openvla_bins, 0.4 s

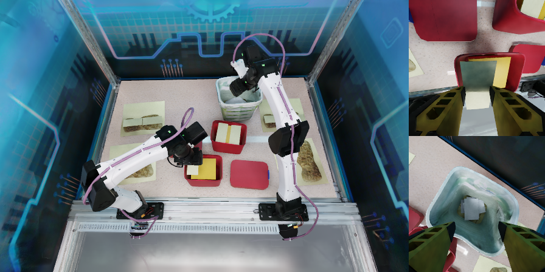R 169 -224 958, -12 0 99, 84 -54 10, 72. L -48 101 865, 20 38 90, 98 -5 -20, 41. Camera 975, -4 -48 -88

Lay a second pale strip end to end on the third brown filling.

110 170 113 102 135 164 153 54 126 158 140 155 212 84
